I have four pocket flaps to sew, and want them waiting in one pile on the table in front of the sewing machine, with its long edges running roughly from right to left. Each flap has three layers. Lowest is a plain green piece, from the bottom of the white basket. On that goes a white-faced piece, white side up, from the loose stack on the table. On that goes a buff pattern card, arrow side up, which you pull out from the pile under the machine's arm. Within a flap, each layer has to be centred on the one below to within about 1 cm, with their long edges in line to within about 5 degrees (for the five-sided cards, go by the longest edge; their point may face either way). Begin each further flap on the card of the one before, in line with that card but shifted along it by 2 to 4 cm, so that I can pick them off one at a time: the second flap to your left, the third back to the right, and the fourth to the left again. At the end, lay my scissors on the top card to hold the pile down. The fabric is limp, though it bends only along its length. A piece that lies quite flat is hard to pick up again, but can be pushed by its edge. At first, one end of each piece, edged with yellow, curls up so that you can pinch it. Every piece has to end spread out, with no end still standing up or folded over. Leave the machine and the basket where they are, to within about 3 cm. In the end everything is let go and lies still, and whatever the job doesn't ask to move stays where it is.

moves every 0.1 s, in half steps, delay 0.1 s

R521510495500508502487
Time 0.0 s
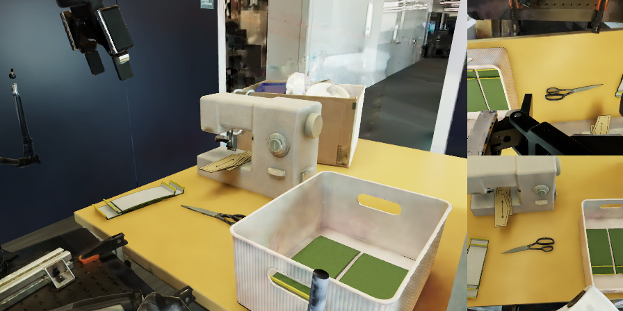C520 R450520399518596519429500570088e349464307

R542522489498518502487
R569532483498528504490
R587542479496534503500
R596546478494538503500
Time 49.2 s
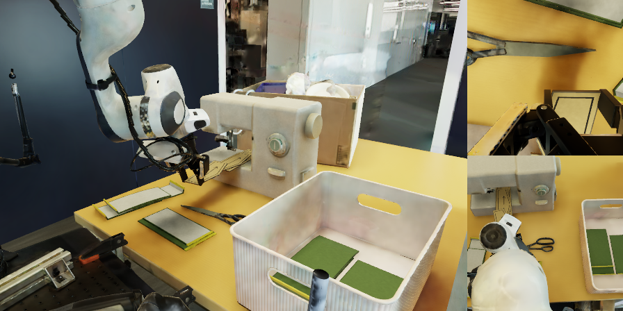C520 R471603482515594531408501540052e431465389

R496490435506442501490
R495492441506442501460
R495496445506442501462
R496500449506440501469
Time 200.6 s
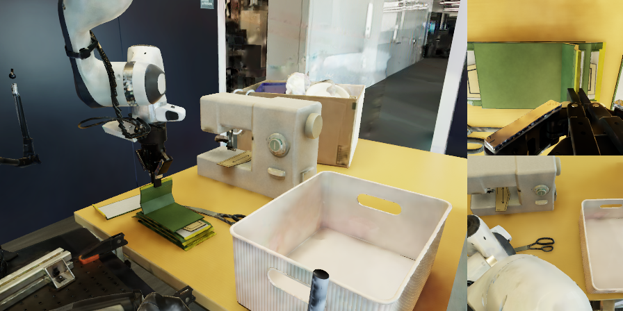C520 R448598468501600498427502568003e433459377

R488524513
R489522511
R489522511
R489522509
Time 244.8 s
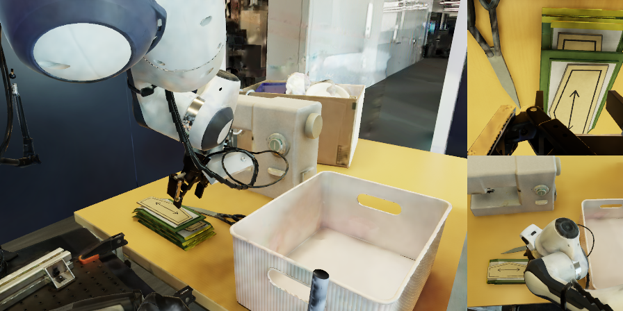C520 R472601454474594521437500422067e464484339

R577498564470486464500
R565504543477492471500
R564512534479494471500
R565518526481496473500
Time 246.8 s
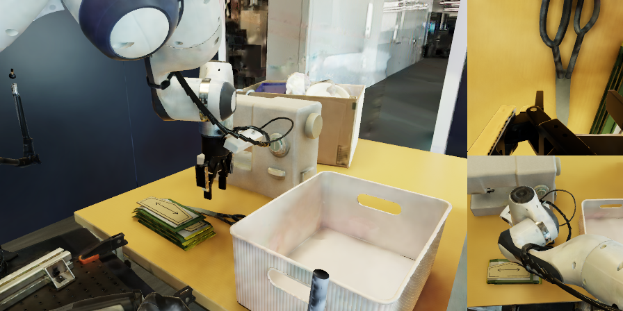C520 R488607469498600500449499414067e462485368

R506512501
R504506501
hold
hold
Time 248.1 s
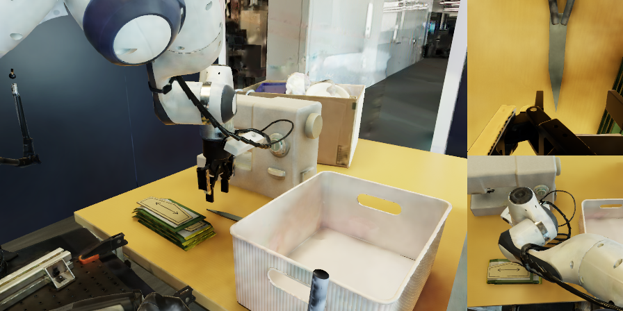C520 R489608470499600499447499415067e462486369

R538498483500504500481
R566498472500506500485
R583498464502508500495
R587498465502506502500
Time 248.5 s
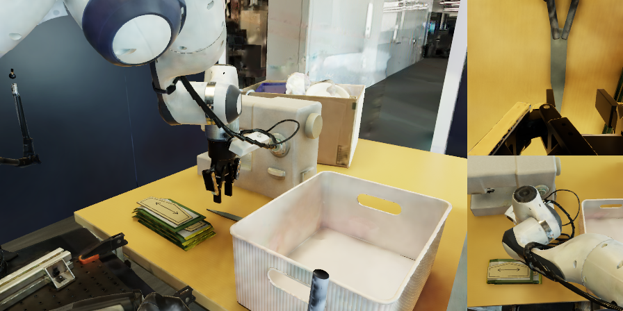C520 R496608466501600499444500417048e463487367

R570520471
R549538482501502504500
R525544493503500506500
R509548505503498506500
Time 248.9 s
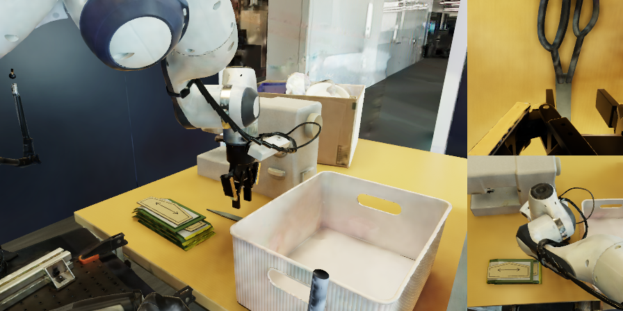C520 R506611461502600498441499419048e464489366

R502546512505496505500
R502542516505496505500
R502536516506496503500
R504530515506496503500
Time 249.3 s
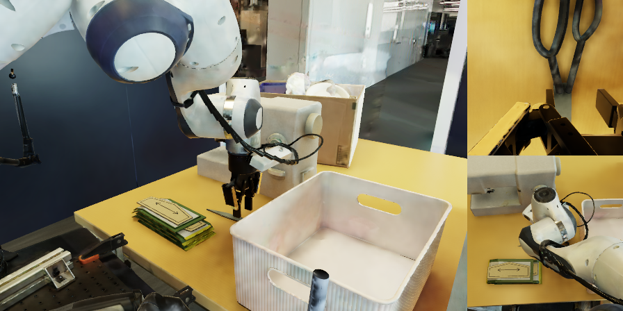C520 R506616460500600497440498420048e465492367

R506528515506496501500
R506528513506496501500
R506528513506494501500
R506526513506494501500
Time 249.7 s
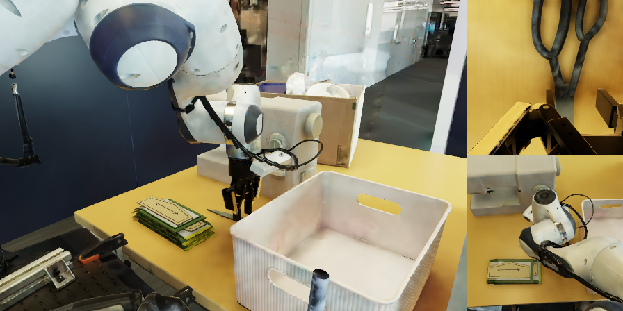C520 R506619461500600497440498420048e465494368

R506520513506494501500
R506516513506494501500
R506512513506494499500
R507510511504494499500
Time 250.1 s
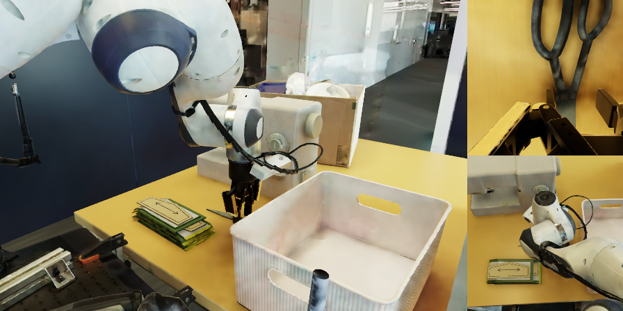C520 R506621461499600498440498420048e466495368

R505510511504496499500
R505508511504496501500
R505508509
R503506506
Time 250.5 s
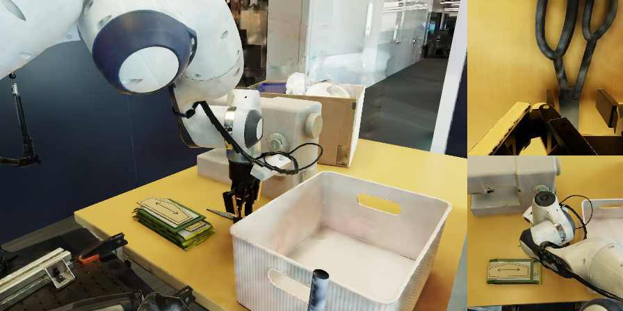C520 R506621462500600499442499419048e466495369

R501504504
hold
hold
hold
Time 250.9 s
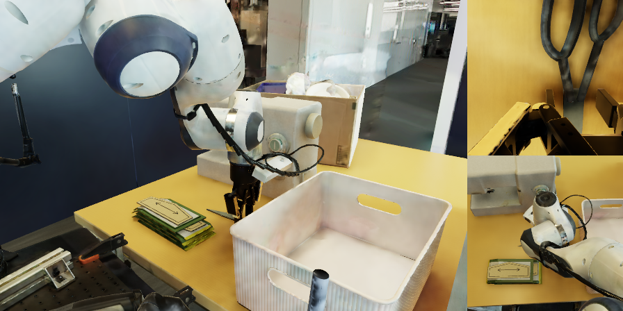C520 R507622462500600499442499418048e466496369

hold
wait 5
R498498498500500500460
R498498498500500500460
R498498498500500500460
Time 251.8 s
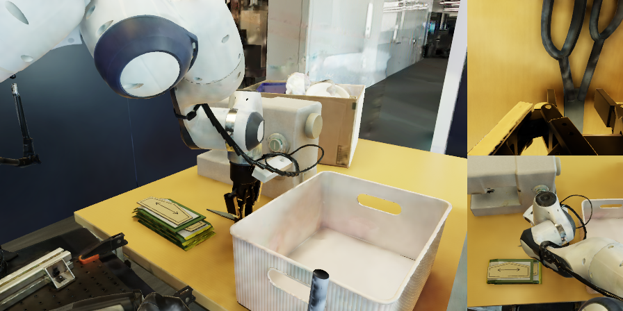C520 R506622462500600500442499419035e466496369

R498498498500500500465
R498498498500500500475
R500498498500500500476
R500498498500500500476
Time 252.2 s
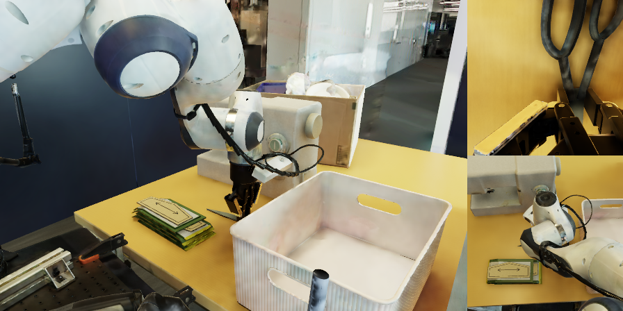C520 R506622463499600500442499419024e466496369

R498498498500500500476
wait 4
R500478498
R500458498
R498422498
R495390495
R465394490
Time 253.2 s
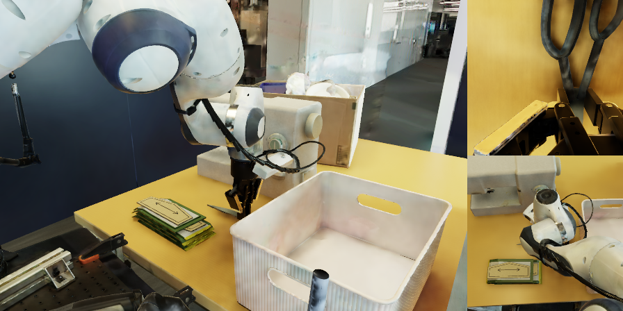C520 R507616464499600502441501419024e465492368

R436412482494502497490
R418438478494504497490
R404462476494508497490
R402476479496510498490
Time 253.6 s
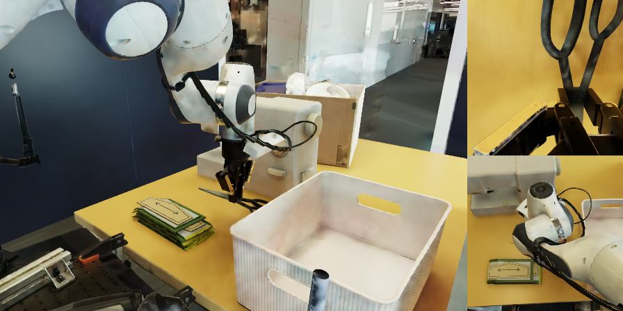C520 R497606464499600501442500419024e461483366

R404484482498512498490
R405484486498512498490
R405482488499512496490
R408480490501512496490
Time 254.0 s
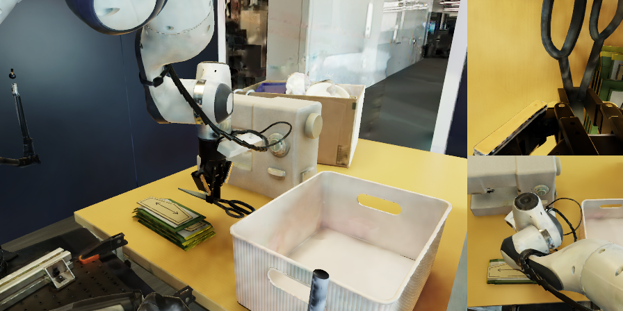C520 R482606462497600500439498421024e457477366

R408478492501512494490
R408478494499512494490
R412478497499510494490
R415478499499510492490
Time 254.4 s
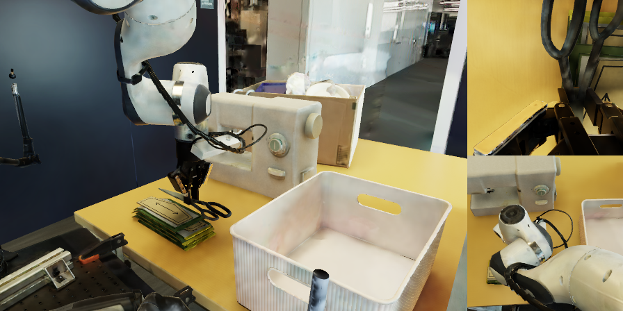C520 R468607461496600499436497423024e454473367

R425476501501510492490
R439476500501508492490
R457488503501508492490
R473498505501506492490
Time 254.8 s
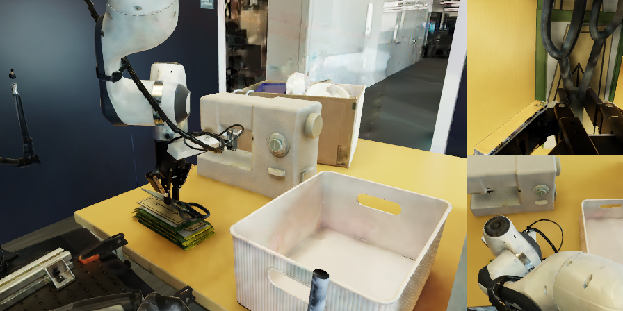C520 R457606460497600499434497425024e450469368

R485504508501506492490
R493506509503504492490
R498506512503504492490
R502506512503502492490
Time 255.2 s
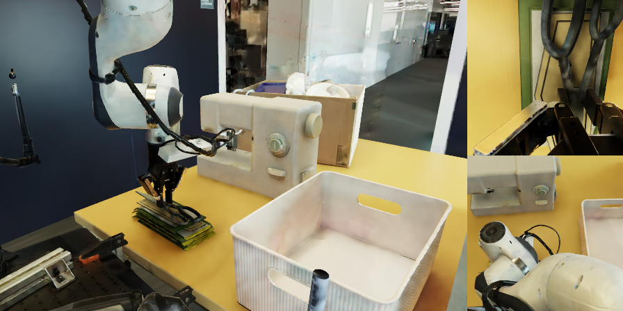C520 R454609459496600499433496426024e449469370

R506508515503502492490
R506510517503502492490
R504508519503502492490
R503504521503500492490
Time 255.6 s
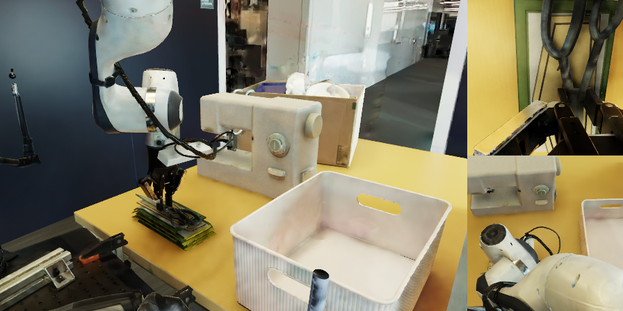C520 R454610458497600498432497426024e449469370

R501502520503500492490
R501500522505500495490
R503498521505502495490
R503498521505502495490
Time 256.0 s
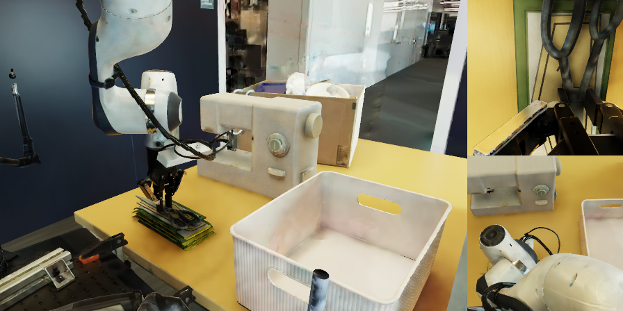C520 R454611459498600499433498426024e449469371

R502498518
R500500514
R500500512
R503500508
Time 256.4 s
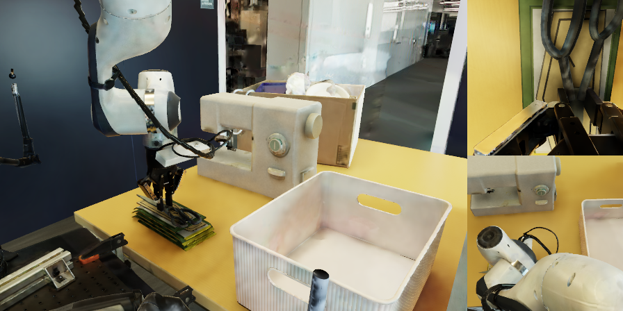C520 R454611460500600500432500427024e449469371

R503500504
hold
hold
hold
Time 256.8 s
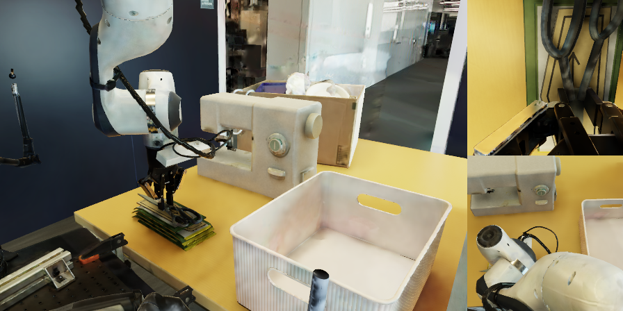C520 R454611461500600500432500427024e450470372

hold
hold
R500498498498498500540
R500498498498498500540
R500496498498498500540
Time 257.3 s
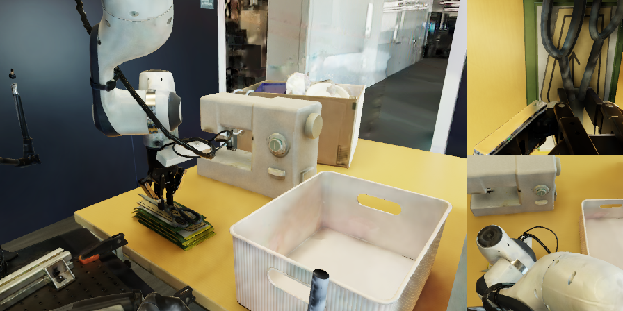C520 R454611462500600501432500427033e450470372

R501496496498498500540
R499472494498500500540
R501446494498500500536
R507404489498500500527
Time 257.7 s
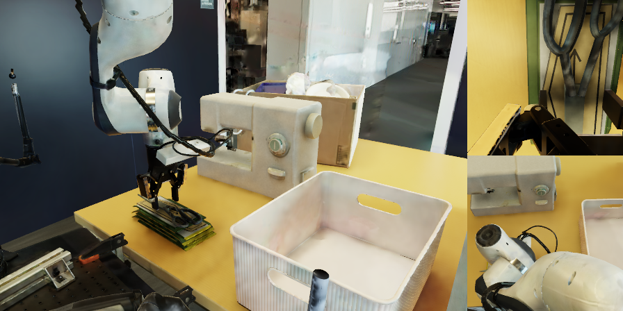C520 R454609463500600501432501427070e449468370

R512372481498498500518
R526348467496498499509
R534342452494496497500
R540344443495496495500
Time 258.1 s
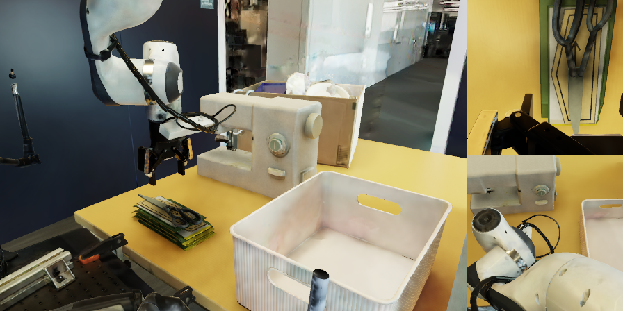C520 R458588464498600502431500428088e443461363

R542350441495496495500
R538368442495496495500
R535386448494498497500
R521430458494498497500
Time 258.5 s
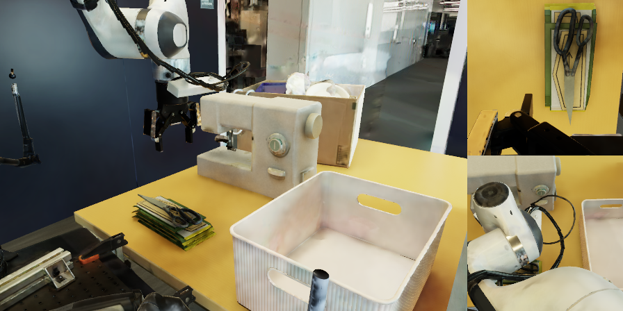C520 R464566458499600502431501427088e431451355

R512464471494498497500
R502486482
R497496490
R497498492
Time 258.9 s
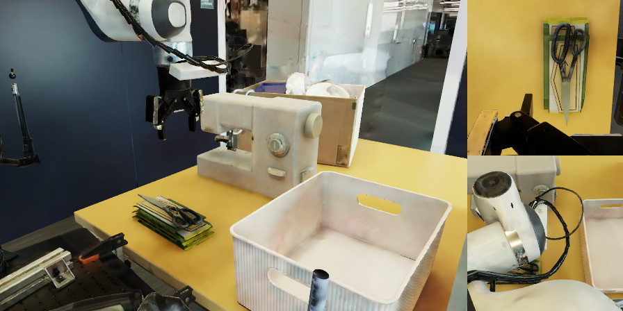C520 R466562456501600500431501427088e425448354

R497498492
R499498492
R501498492
R501498496
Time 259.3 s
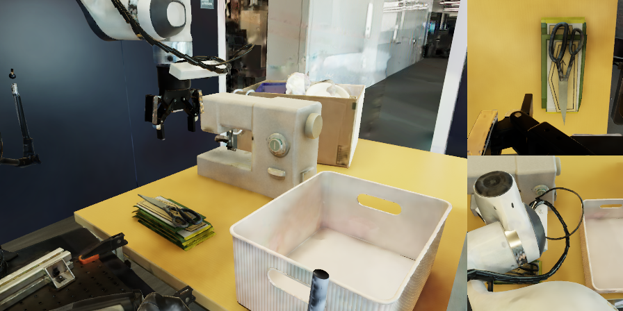C520 R465562455499600500432500427088e424447354

hold
hold
hold
hold
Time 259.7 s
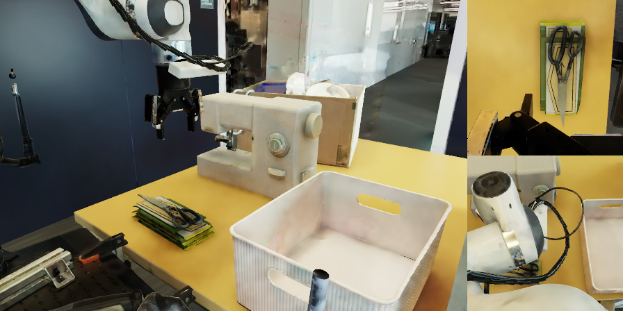C520 R465562455501600499432500427088e422446355

hold
hold
hold
R499502504
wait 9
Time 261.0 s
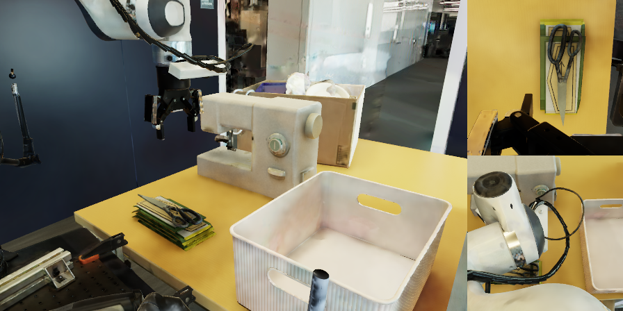C520 R465562455500600500432500427088e423447355

hold
hold
hold
hold
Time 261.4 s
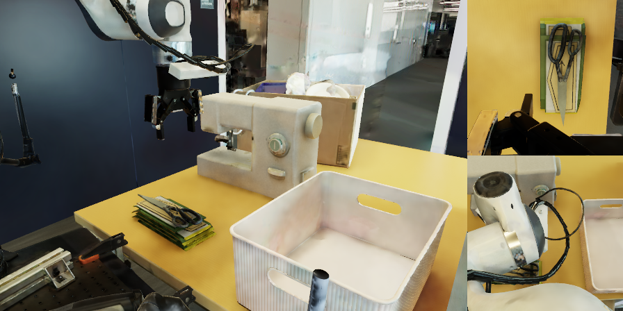C520 R465562455499600500432500427088e423447354

done
